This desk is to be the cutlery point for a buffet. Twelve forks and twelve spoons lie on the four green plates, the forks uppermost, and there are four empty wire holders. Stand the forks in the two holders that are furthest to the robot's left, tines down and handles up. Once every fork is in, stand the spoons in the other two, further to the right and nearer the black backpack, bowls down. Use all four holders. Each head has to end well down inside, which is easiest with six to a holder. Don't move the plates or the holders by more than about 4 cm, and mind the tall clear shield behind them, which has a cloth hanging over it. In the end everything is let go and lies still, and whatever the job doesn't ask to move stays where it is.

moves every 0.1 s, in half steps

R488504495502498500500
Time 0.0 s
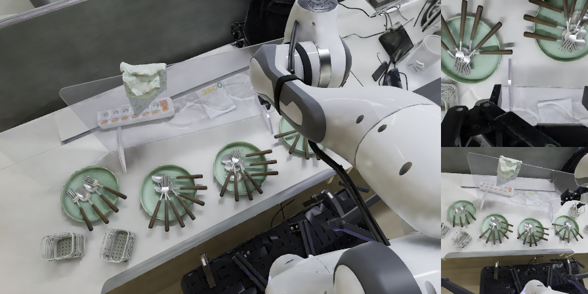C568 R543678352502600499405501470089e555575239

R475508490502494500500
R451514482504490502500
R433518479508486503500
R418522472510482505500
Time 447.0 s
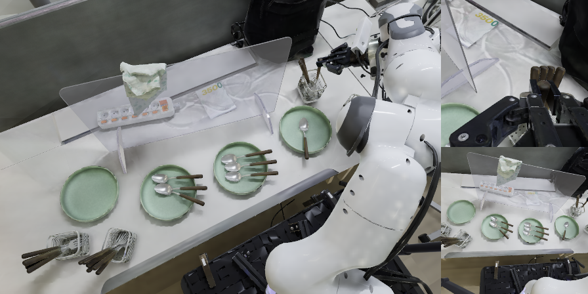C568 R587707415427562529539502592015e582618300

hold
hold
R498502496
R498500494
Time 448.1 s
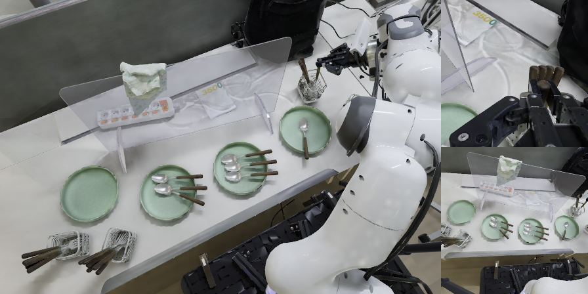C568 R587708416428562531539500592015e581618300

hold
hold
hold
hold
hold
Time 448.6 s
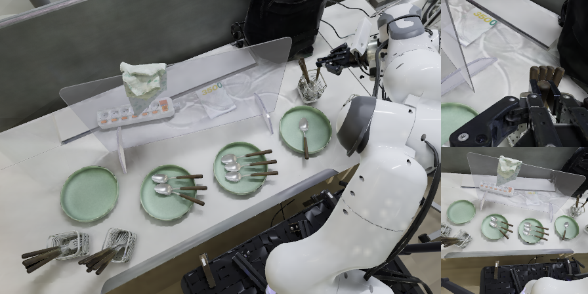C568 R587708415428562531539500592015e581617299

R500500500498500500515
R500500500498500500515
R500500500498500500515
R500500500498500500507
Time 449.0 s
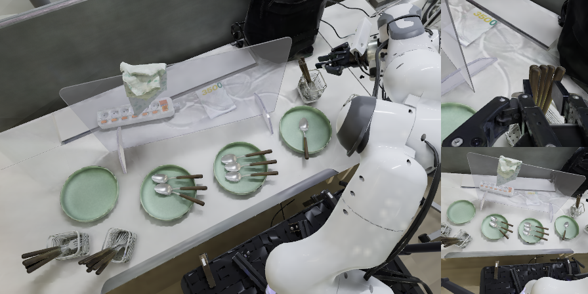C568 R587708415428562531539500592030e581617299

hold
hold
hold
hold
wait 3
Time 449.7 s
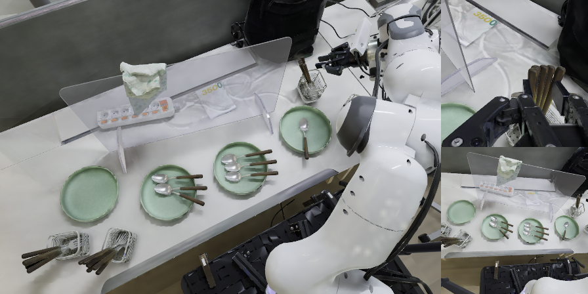C568 R587708415428562531539500592030e581617299

R506488498
R512476495
R521454488500496498500
R528436480498492498500
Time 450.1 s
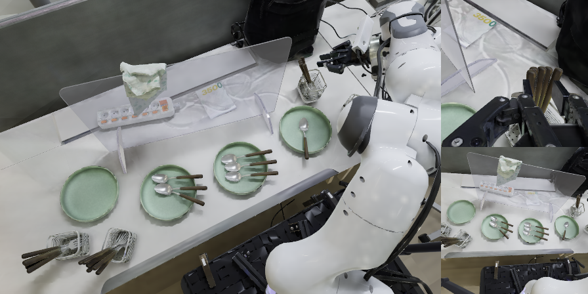C568 R588705415428562530539500592030e581616299

R525436462497480492500
R520446447493468483500
R511474441492458477500
R501498440494454475500
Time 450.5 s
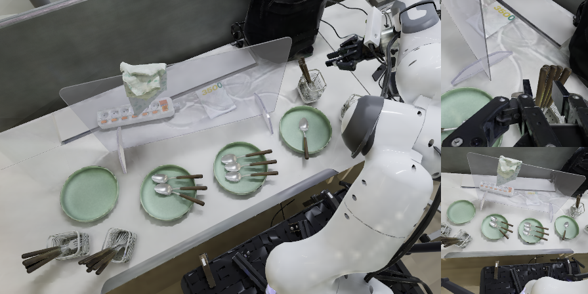C568 R591696407429569518526501597030e581613297

R494520441496450474510
R490534441498446472510
R490536441500444472513
R490532441502444472506
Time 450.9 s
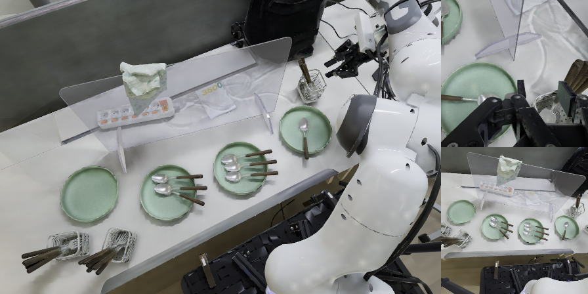C568 R590701399438578500502502600045e579612297

R493526439504444472511
R495524435506444474506
R495522429508444475510
R495522427510446475506
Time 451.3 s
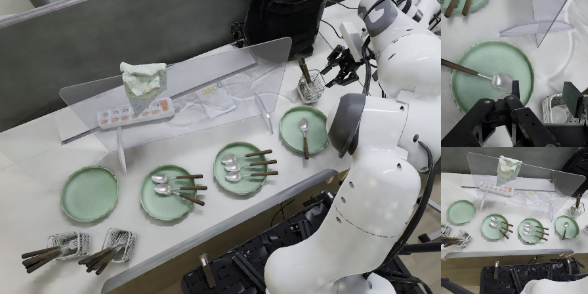C568 R589704393449585487480502598053e574610298

R497522428514446475512
R495522427514446475507
R496522425516444477512
R494522423518444477506
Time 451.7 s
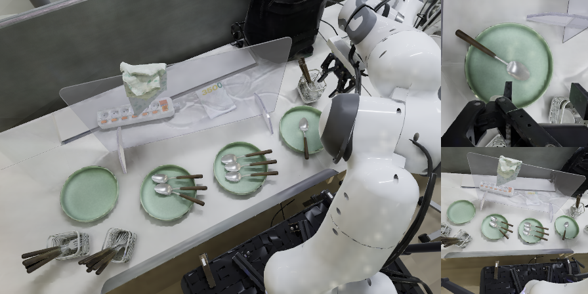C568 R589708384467592481454502589069e567602293

R494522423520444477510
R494522421520444479506
R494520421522444480510
R494520421521444482506
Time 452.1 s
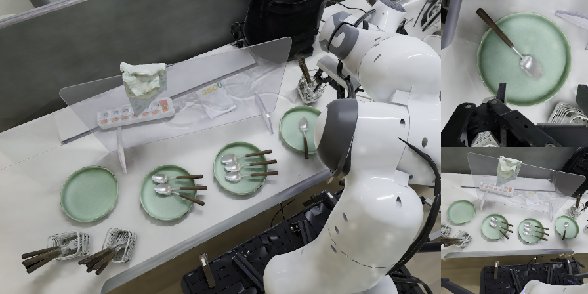C568 R588711376483597482433502574081e562594285

R494520421523444482510
R494518423525444484506
R492518423527444484500
R490516423527444486500
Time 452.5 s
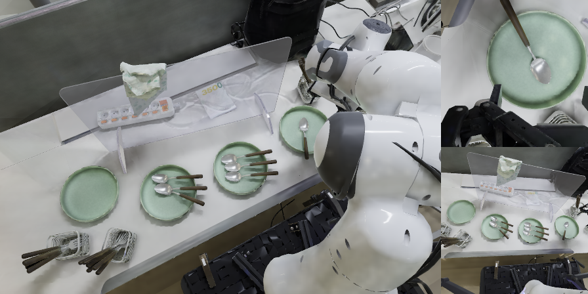C568 R587715368494599490419501558089e559588277

R488514421529446486500
R488512423529446488500
R488506441523460492500
R490504447521462494500
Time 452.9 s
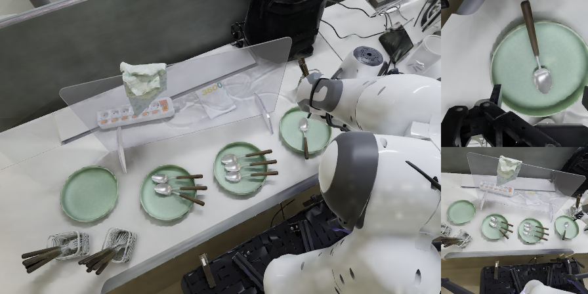C568 R586718358501600503407500537089e558582266

R491502457521466494500
R493502461519466493500
R493502465516470495500
R492500471514474497500
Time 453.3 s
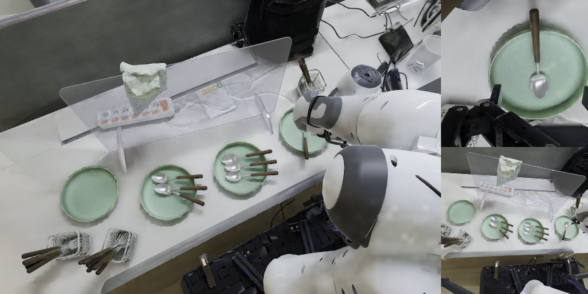C568 R585720353503599511403500525089e558580261

R494498477512476497500
R496498480512478499500
R497498484512482499500
R497498486512484499500
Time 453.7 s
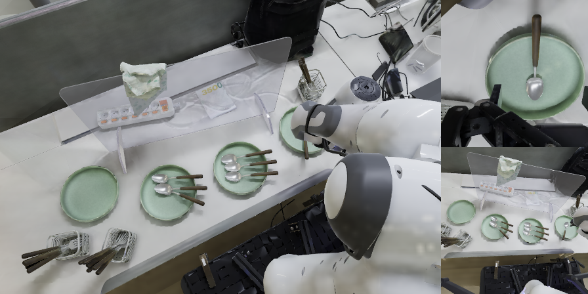C568 R584720350503599516401500517089e557579258

R499498486512484499500
R499496490508486499500
R503496492506490500500
R504494498504492500500
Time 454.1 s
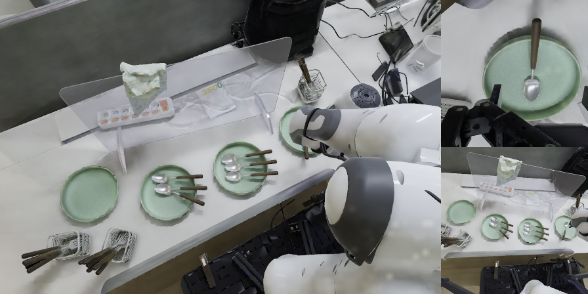C568 R583721348503598519401500514089e557579257

R504494500504494500500
R506494502504494498500
R506494502504494498500
R504494500
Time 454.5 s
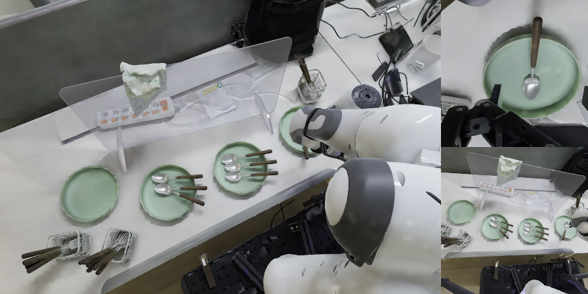C568 R583720349503598520401500512089e557579257

R502496498
hold
hold
hold
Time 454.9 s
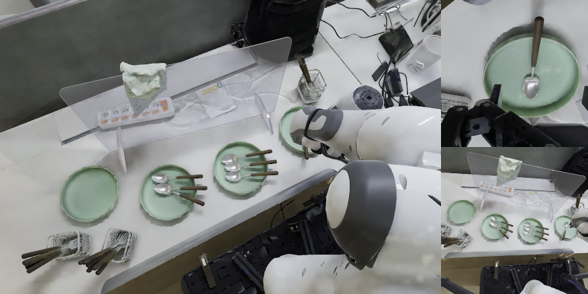C568 R584720348503598521401500511089e557578256

hold
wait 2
R498520494500500500460
R495538486500500500460
R492560473498498500460
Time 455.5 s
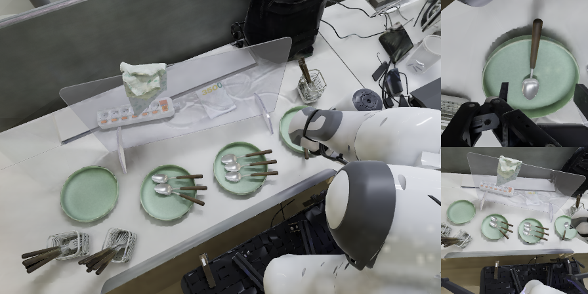C568 R583721347502598522401500511070e557579257

R490580469498498500462
R490594469498498498472
R494600471498498498482
R497578482496498498492
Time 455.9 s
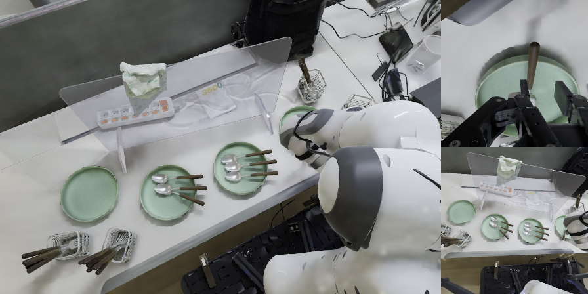C568 R581732341502598522401499510036e557581263

R501574490
R502568496
R500564502
R499552508
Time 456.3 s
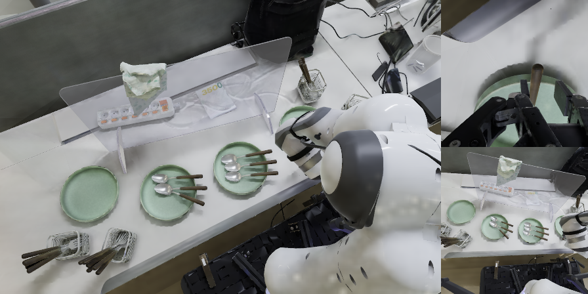C568 R581739338503598521400501510036e559584270

R499550514
R498546520
R498544520
R498542520
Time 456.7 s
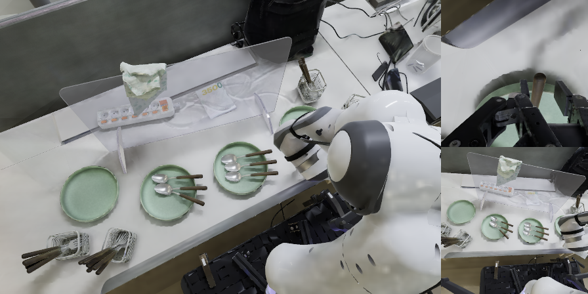C568 R581744337503598521400501509036e563587274

R499540518
R496538520
R496538520
R496538520
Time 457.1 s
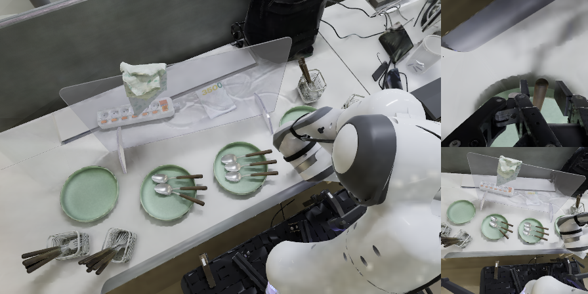C568 R581747337503598521400501509036e566589277

R496532520
R497526518
R497522518
R497518518
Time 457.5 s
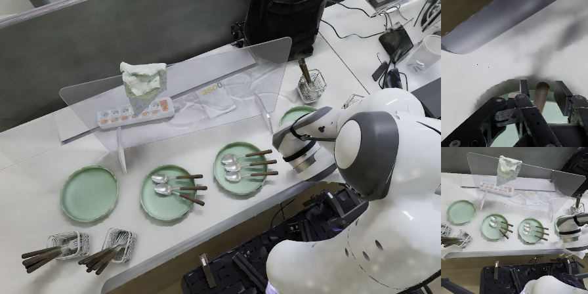C568 R581748337503598520400501510036e567590279

R497516518
R497516518
R497516516
R499514510
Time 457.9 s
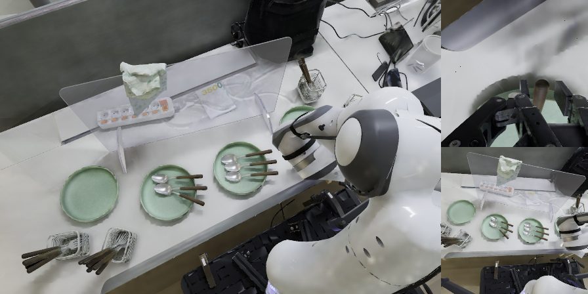C568 R580750339502598521400500510036e568591280

R500508506
hold
hold
R502496498
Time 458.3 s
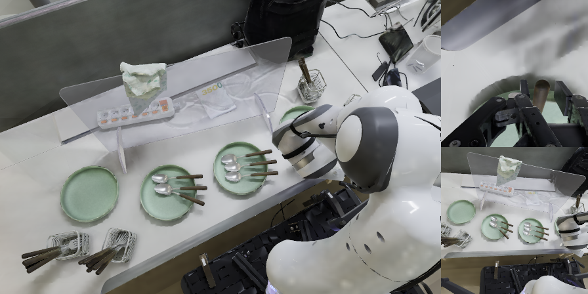C568 R580751340502598520400500510036e569592282

R502496496
R502496496
R500496496
R500496496
R498496496
R498496496
R498496496
R498496496
R500496496
R500496496
R500496498
R500496498
R500496500
hold
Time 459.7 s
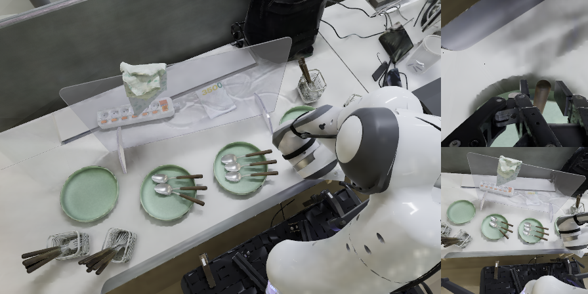C568 R581750340502598521400500509036e569592281

hold
hold
hold
hold
R498502500500500500464
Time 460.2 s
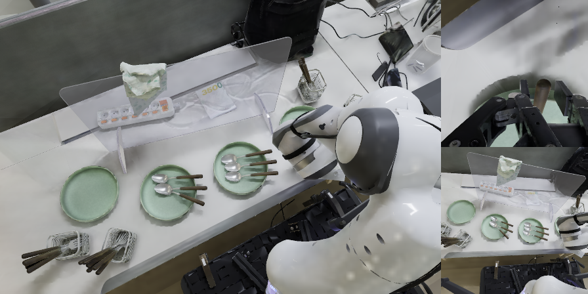C568 R581750340502598521400500509034e568592281

R498502500500500500464
R498502500500500500468
R498502500500500500479
R498502500500500500485
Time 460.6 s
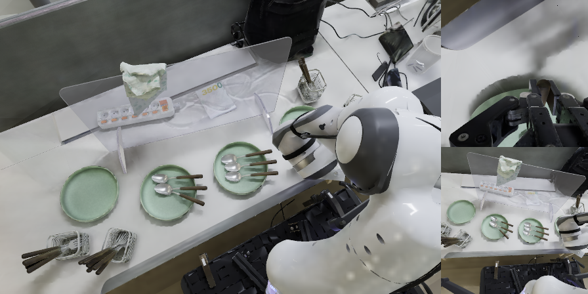C568 R580750340502598521400500509015e568592281

R498502500500500500485
R498500500500500500485
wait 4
R500492500
R500484500
R500470500
R500454502
R500434506496506502490
R499416510494510502490
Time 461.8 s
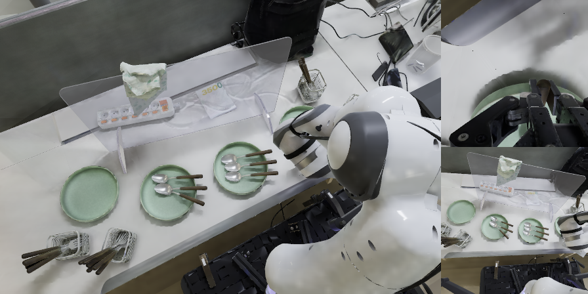C568 R581746340503598519401501510015e563589278

R498406526488522503490
R493402538484530505490
R496412548479540508490
R504424558475548510490
